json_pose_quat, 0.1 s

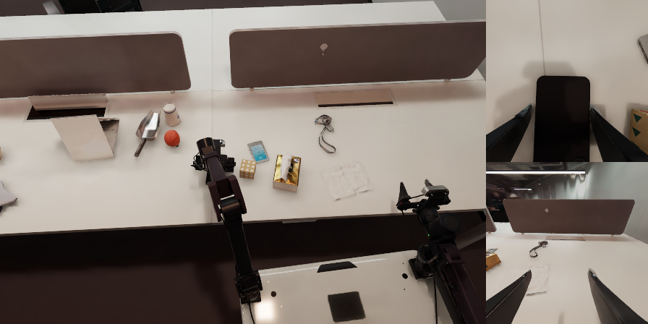R 249 -312 173, 100 -3 -2, -3 -100 -1, 88. L 520 375 12, 48 -10 -87, -20 -98 0, 87. Camera -180 345 1149, 52 -6 -85, -13 -99 0
{"right": {"position": [0.249, -0.312, 0.173], "rotation": [0.008, 0.715, -0.012, 0.699], "gripper": 0.088}, "left": {"position": [0.520, 0.375, 0.012], "rotation": [0.025, 0.963, -0.099, 0.249], "gripper": 0.087}}

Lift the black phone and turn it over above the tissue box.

{"right": {"position": [0.249, -0.312, 0.174]}, "left": {"position": [0.519, 0.375, 0.008], "rotation": [0.023, 0.965, -0.098, 0.243], "gripper": 0.088}}
